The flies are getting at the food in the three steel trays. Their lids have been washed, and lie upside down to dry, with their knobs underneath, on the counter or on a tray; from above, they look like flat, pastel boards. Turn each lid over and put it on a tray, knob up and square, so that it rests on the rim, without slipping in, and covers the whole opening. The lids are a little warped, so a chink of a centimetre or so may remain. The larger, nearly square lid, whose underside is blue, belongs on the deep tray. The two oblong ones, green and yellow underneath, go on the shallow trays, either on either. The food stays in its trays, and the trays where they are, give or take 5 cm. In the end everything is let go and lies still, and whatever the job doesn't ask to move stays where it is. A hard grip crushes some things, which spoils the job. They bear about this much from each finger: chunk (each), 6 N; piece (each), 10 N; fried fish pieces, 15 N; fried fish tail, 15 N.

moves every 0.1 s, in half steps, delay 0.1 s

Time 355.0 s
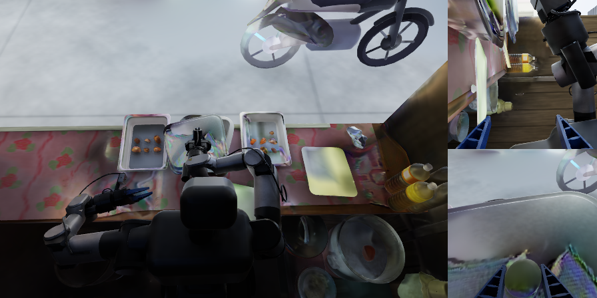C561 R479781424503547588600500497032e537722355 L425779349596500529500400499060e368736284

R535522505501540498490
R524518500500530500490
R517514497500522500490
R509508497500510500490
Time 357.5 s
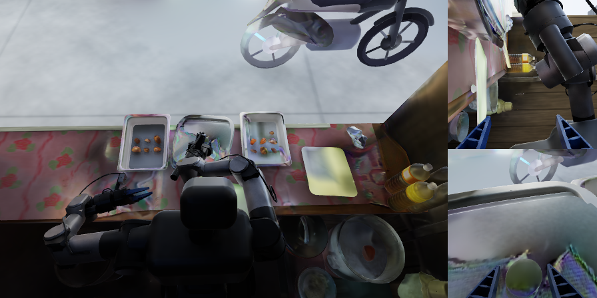C561 R486790424524546586596500473044e526731352 L425779349596500529500400499060e368735284

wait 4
R497480486500502500516 L512502503499498502500
R493458471500502500516 L526504508
R482422459502500501509 L544508510498498503500
R477404448 L555512511496498507500
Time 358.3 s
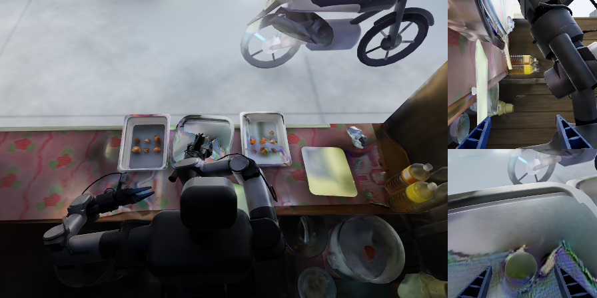C561 R485785419525546585596500472059e527728353 L428779351595502531502400500060e368735284

R510416482499496502500 L562514505494502508500
R546436521497492501500e563424518 L564516505496502509500
R590470553496492499500e594432515 L566516499497504512500
R605492566497490498500 L566516491494508516500
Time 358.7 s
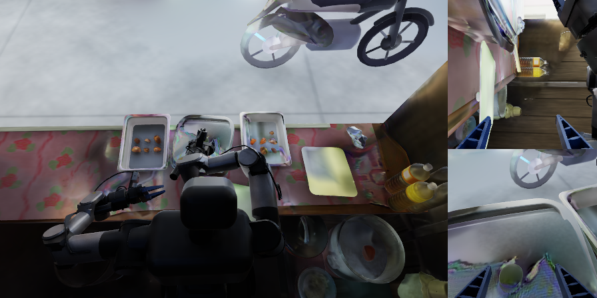C561 R492771419519549585598500478060e539716355 L443783352595511530510401503060e367733285

R623502564496492499500 L562514484495512518500
R623496554497490501500 L558512474497514519500
R628492546497490501500 L549508463499516523500e494470508
R630492540497488501500 L541506453499518523500
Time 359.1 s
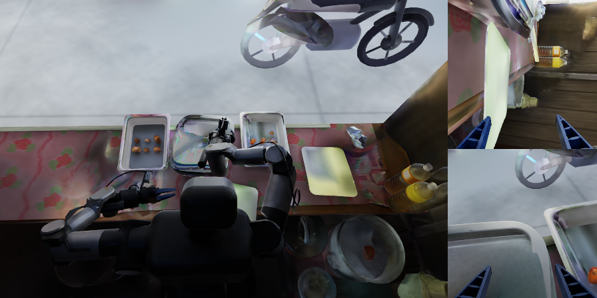C561 R516771430512552585599499486060e564710351 L454786347594526521526403504060e366728287

R635488533502490501500 L527498453501516520500
R636486527502490501500 L518496452500514517500
R634486516502490501500 L510498463500510514500
R636480510504492501500 L506498473501508510500
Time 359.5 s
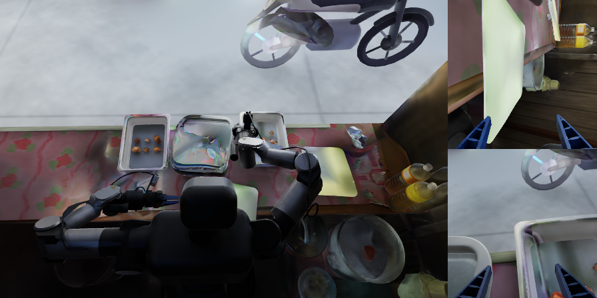C561 R539769436504552586600501495060e584705341 L458785339592537512537407501060e365721288

R623482501503492499500 L503500485499504504500
R613482497503494499500 L501500496
R587482496504496498500
R564488495504498498500
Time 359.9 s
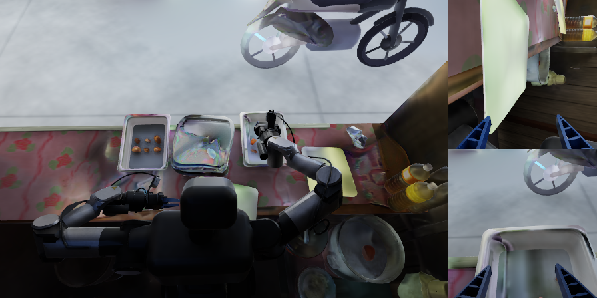C561 R564765436498550587600501502060e598702327 L459785337591540510540408500060e365718288

R528494497
R514498500
hold
R503498502
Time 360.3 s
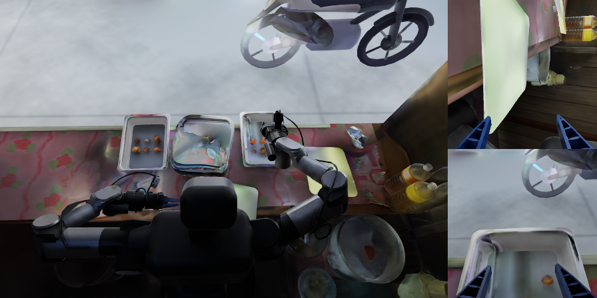C561 R567764435497549587600500503060e600701323 L459785337591540510540408500060e366722288

R503498502
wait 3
L510530499501500491500
L519558501502500482500
L543578500503498471500
L560588504505498465500
L572560505500500478500
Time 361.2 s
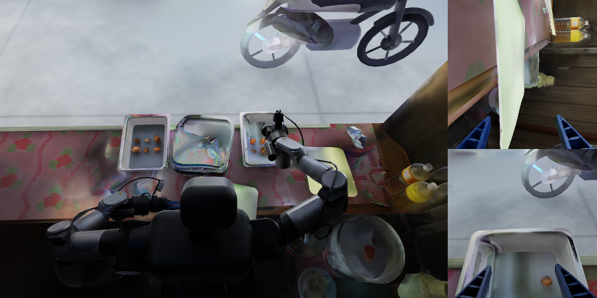C561 R567764435497549587600500503060e600701323 L466800337597522511522403497060e370740288

L573526510
L565508510e525538512
L557508505e524536507
L546504507
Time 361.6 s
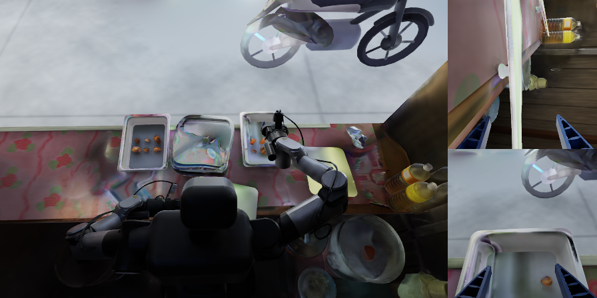C561 R567764435497549587600500503060e600701323 L479805338597520511520402498060e377754290

L537504506
L521502502501500498460
L507500500501500498460
L500502500500500500460
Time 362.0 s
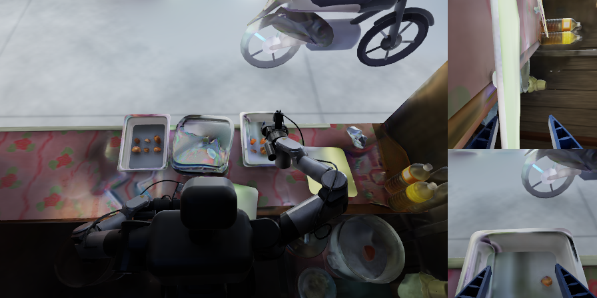C561 R567764435497549587600500503060e600701323 L485805339597519511520402497027e380757291

L500500500500500500473
L500498500500500500488
L503496499501500498490
L503496499501500498490
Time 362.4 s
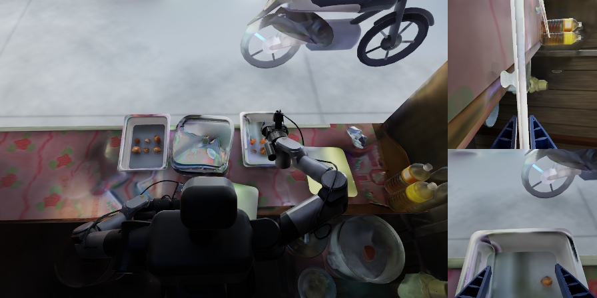C561 R567764435497549587600500503060e600701323 L484806339597520511520402497012e380757291

L502496501500500500490
hold
hold
hold
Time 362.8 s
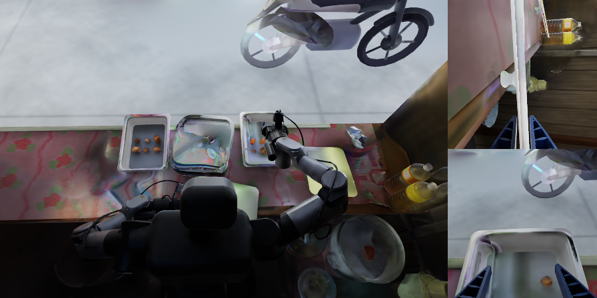C561 R567764435497549587600500503060e600701323 L485806339597520511520402497012e379757290

hold
R508480506501502506500 L501498481499494494490
R517462511502502511500 L501496462499488490490
R520454516504504512500 L502478461497486491490
R517458514504504512500 L501458474497486491490
R510466509505502511500 L496448488500490493490
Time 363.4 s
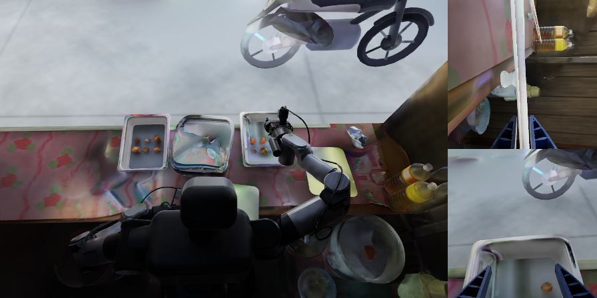C561 R570758437496548588600507501060e601699321 L485802333597514519514401499012e379757282

R510470509504502508500 L496450495499494494490
R507474507503500507500 L498446506499496494490
R507474507503500507500 L498446513500496493490
R509470508503502509500 L493432536502498487490
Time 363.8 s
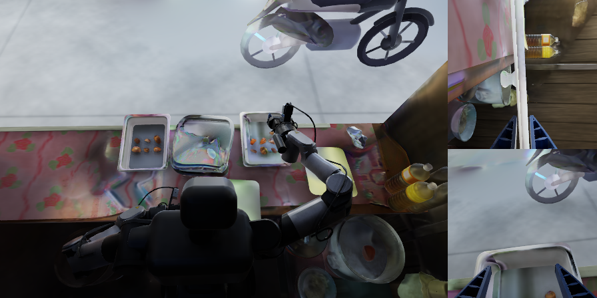C561 R573752439493545589599514501060e602698319 L485790334597509524509400500012e376753278

R508464510505502511500 L488418557501500481490
R501464513505502511500 L482398563500504468490
R494466513504502508500 L474386557499508458490
R483472510 L468384548498508453490e528540516
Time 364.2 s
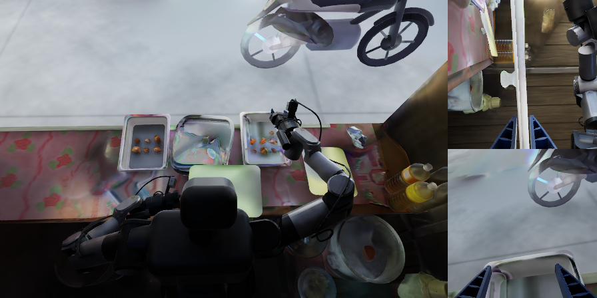C561 R574746441492542590598520499060e602697319 L482772344597491522490400501012e377754282

R477478509502500504500 L462386542499508448490e534546513
R473482511 L457388536498508446490
R472484510 L454390532498508443490
R470486509 L452396525499512441490
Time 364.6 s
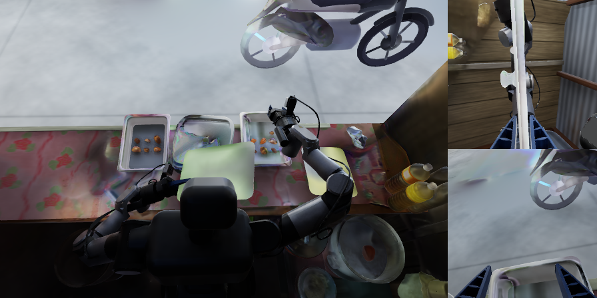C561 R570742443492541591598521499060e600696321 L472745352585450516449414506012e385763287

R468486508 L448400523499514441490
R464488507501500498500 L447408517497518440490
R462488506 L447414515495520439490e566546528
R461490508 L449428514491524438490e573544525
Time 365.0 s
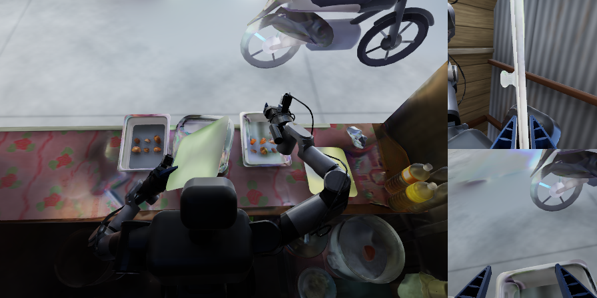C561 R564740445493541591598520498060e598695324 L461725356556418508418445518011e396772294

R464490507500500500500 L448436516489528437490
R463490504499500497500 L456452523484532441490
R461490505 L461464529482534444490
R459490504 L469482539477536448490
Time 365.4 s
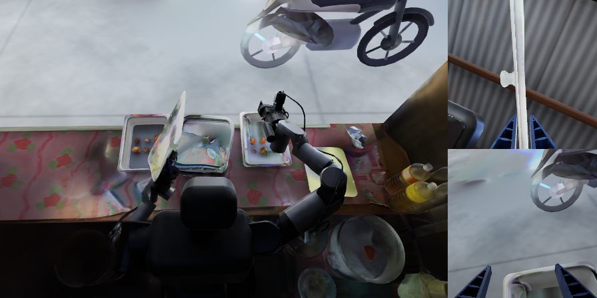C561 R558738446494541591598518498060e596695327 L450714361517402511410489541012e409778297

R462492503498500499500 L474494545473538450490e566524491
R460492502499500497500 L484510559468540454490e561520485
R457492503 L484522566465538455490
R457494503499498497500 L497536575461538462490
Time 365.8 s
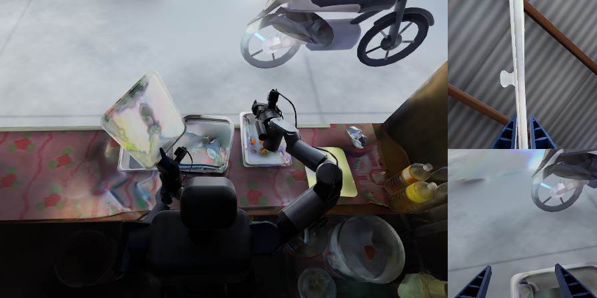C561 R551737446495542591598517497060e592694331 L444715374487406533429532563012e420782296

R457494503 L507544579460538466490
R457494503499498497500 L519554583459536472490e503502495
R458496501 L526560583456536475490e496500499
R457498500499498497500 L541564583457536481490
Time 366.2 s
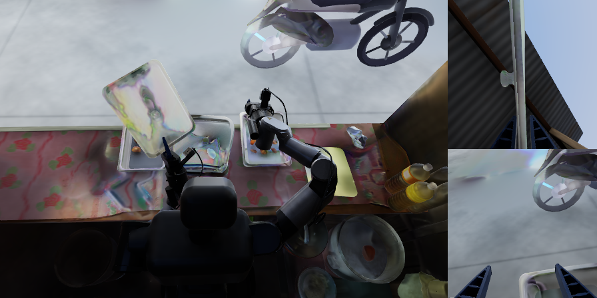C561 R544737447496542591599515498060e588693335 L446727392481427565458566562012e424783294

R455500499499498497500 L543568580460532485490
R452502499498498496500 L548572578459532489490
R451504498499498494500 L551574575460530492490e490496518
R449510497499498494500 L561572567463530494490e488494528
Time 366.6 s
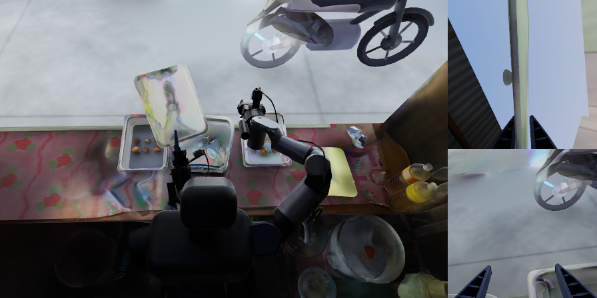C561 R535737447497543590599511498060e583693339 L455744410492454588479587544011e426783294

R447514496498496496500 L577568564467534499490
R444520494496496495500 L586566555468532498490
R444526494496496495500 L586562551469528496490
R438536492494494494500 L599550543471528493490e499484562
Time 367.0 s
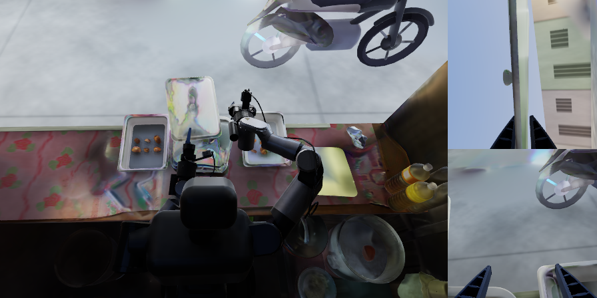C561 R525741446496545589600507500060e577694344 L473760422513478597490597523011e426782301

R439542490493494493500 L605540537474528492490e490474580
R441546487493494493500 L610526526479528495490
R447546486493494493500 L605518520482524495490
R461536490496496495500 L578510514486518495490
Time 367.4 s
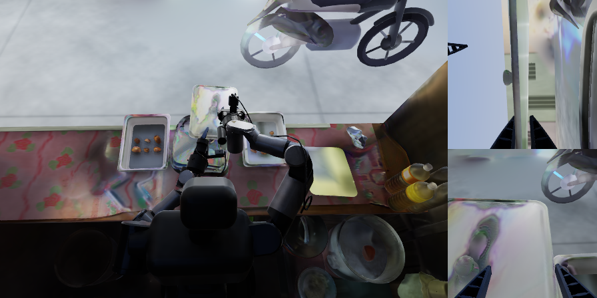C561 R514748444495549587600503504060e570696348 L491768428528494596498600507011e427778312

R471526493498496496500 L558504508491512499490e495472550
R486516495 L527498503496506502490e489480534
R495508497 L512492501
L503494499
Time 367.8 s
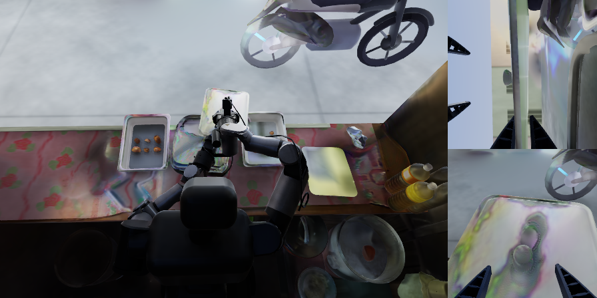C561 R510752443495550586600501506060e566697350 L500769429535500594500600499011e428774320

L503494499
L503494499
L502494501
L503496499
L500498500
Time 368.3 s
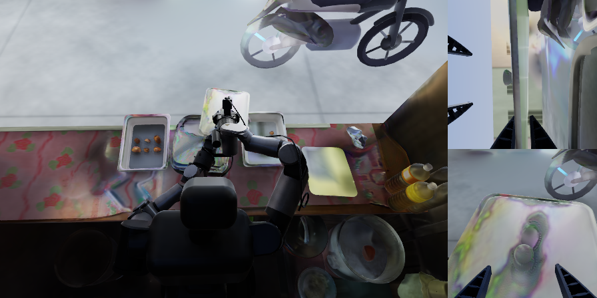C561 R510753443495550586600500506060e566698350 L501769429535500594500600500011e428774320

hold
hold
R499526516497504501500
R500552532494508501500
R500560539493508503500
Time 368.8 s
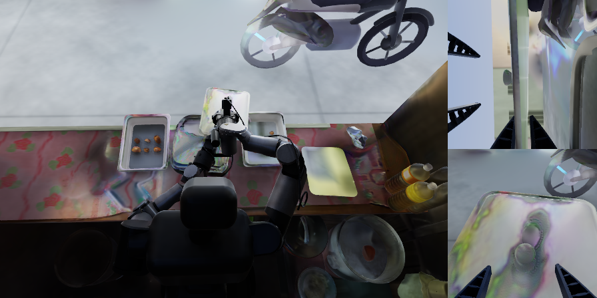C561 R509758446497552586600501503060e563700351 L501769429535500594500600501011e428774320

R502552540493506503500
R503538536
R502526530
R502514516500500500460
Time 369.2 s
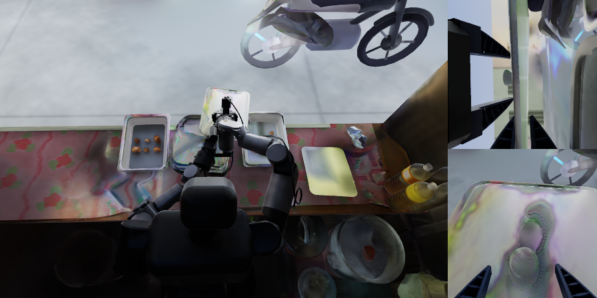C561 R509765453498554584600502501060e558705354 L501769429535500594500600501011e428774320

R502504504500500500460
R501498503500500500460
R501498503500500500474
R502498501502502501484
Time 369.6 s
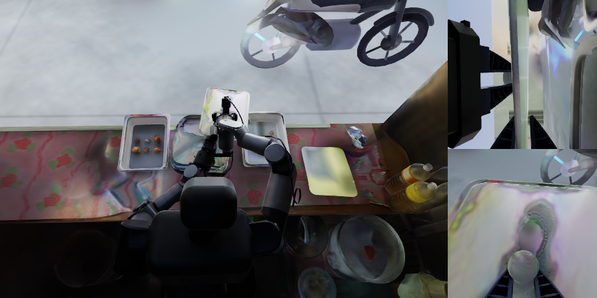C561 R509767454498554584600502501017e557706354 L501769429535500594500600501011e428774320

R502498501502502501484
R502498501500500500484
hold
hold
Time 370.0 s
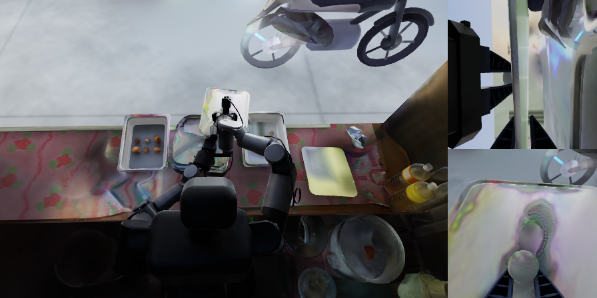C561 R509767454498554584600502501017e557707354 L501769429535500594500600501011e428774320

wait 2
L500500500500500500518
L500500500500500500518
L500500500500500500513
hold
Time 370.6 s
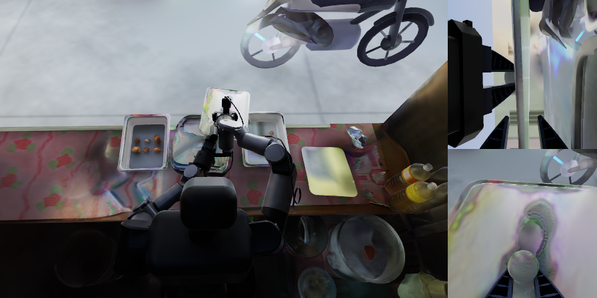C561 R510767454498554584600502501017e557707354 L501768429535499593500600501028e428774320

hold
hold
hold
L491502477500500500533
L482502454500500500533
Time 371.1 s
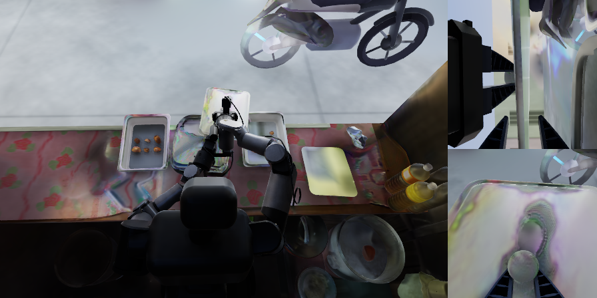C561 R510767454498554584600502501017e557707354 L500768428535499594500600501041e426775318

L478506437500500500519
L476506428
L479506435e455506467
L482506444e459500475
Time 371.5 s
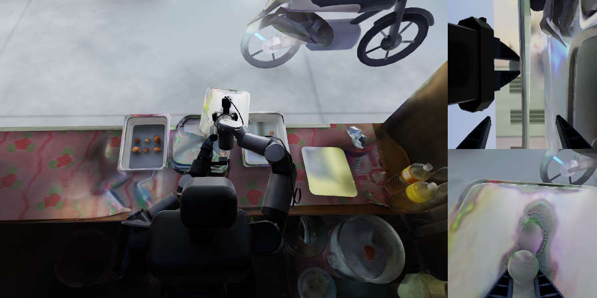C561 R510767454498554584600502501017e558707354 L495768415535499594501600501060e420778310

R522502503504496498490 L487502458
R549506506507494497490 L490504469
R590524498507494497490 L494504484
R610534487507492497490 L500504493
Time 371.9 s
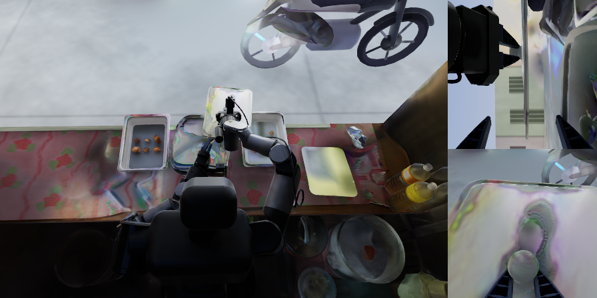C561 R518767455495549587600501506017e566707351 L492768408535499594500600501060e415778307

R621544475501494498490
R619546467496494499490
R618548461497494501490
R617548458
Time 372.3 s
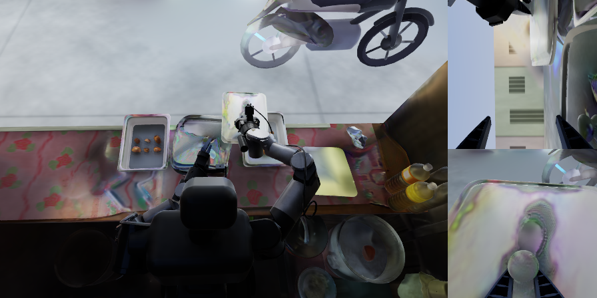C561 R541774449490548587599501511017e583710342 L492769408535499594500600501060e415778306

R605564455498498499490
R591574455498496499490
R571580456498496496490
R556576460499496494490
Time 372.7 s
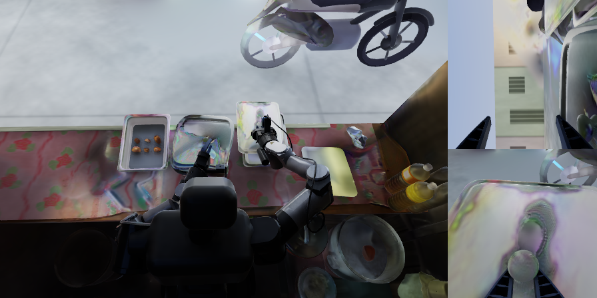C561 R558785442488548587599500514017e594715333 L493769408535499594500600501060e415778306

R535558470499496494490
R528546476 Le494496508
R513522487 Le494496508
R506508494
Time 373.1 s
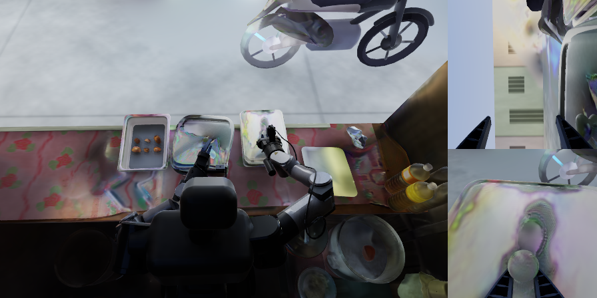C561 R565796436487549586599497517017e597721329 L493769408535499594500600501060e414778307

hold
hold
hold
hold
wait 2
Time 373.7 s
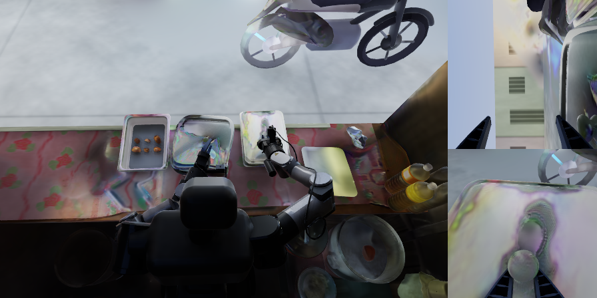C561 R565796436487549586599497516017e597721329 L493769408535499594500600501060e414778307

hold
R500510500
R500518500
R498526499
R498526499
R498520499
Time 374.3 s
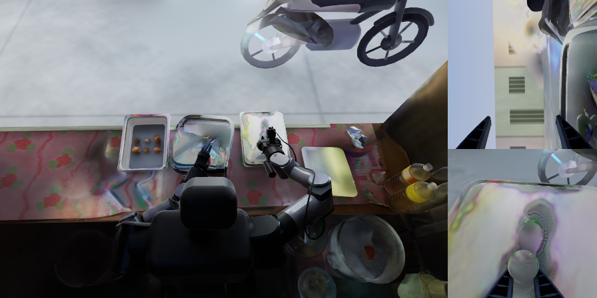C561 R565799436488549586599497516017e597723329 L493769408535499594500600501060e414777307

R498514499
R498506499500500500528
R498504499500500500528
R498504499500498500521
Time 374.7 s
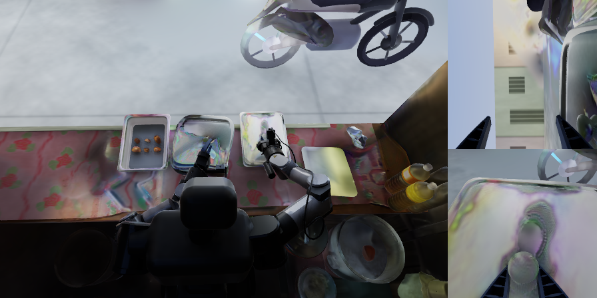C561 R565801437488548587599496516040e597725329 L493769408535499594500600501060e414777307

R498506496
R501508496
R501508496
R501508496
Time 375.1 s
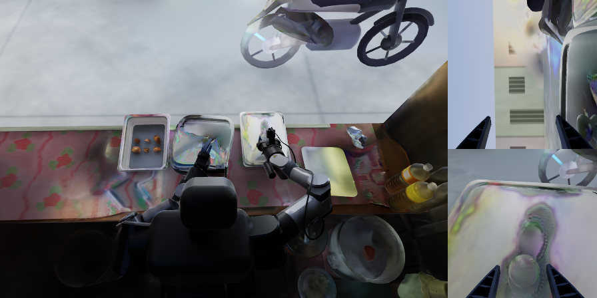C561 R565801436487548587599496517044e597725329 L493769408535499594500600501060e414777307

R499506497
hold
hold
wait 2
R500478493500502500517
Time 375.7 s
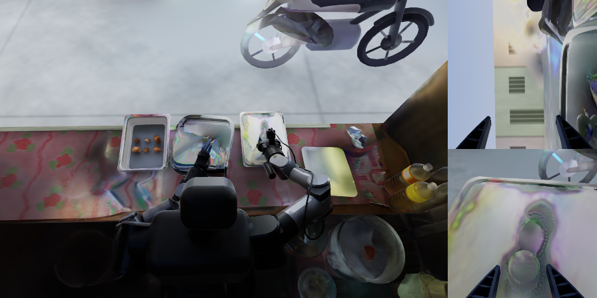C561 R565801436487549586599496517044e597724328 L493769408535499594500600501060e414777307

R503454485499502497517
R505420489502502497509
R506402492
R479416495500498524500
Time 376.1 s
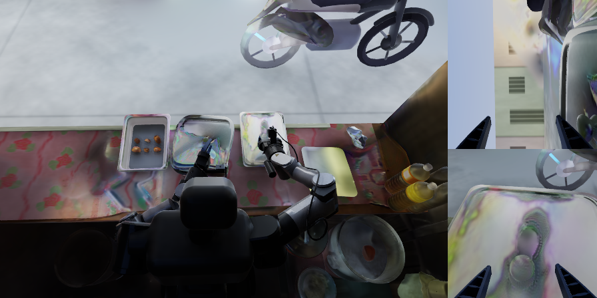C561 R566789433489550586599495515060e600718326 L493769408535499594500600501060e414777307

R457438500501496549500
R462478496500500553500
R478508493497506554500
R492512494503514550500
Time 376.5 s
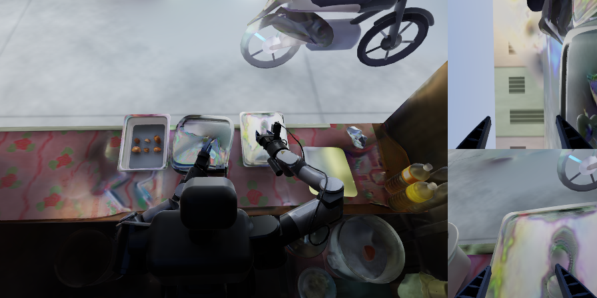C561 R557782432470541586593534516060e603719320 L493769408535499594500600501060e414777307

R506504499509522547500
R524502492515530546500
R545506487518538546500
R555508472521546541500
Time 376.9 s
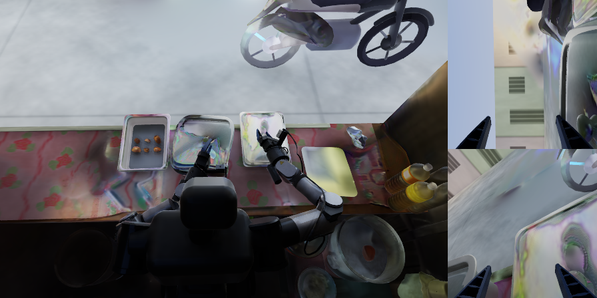C561 R561781432478522595578562503060e603737311 L493769408535499594500600501060e414777307

R562508462521550536500
R560508451518552534500
R562502443516554530500
R560500437511552529500
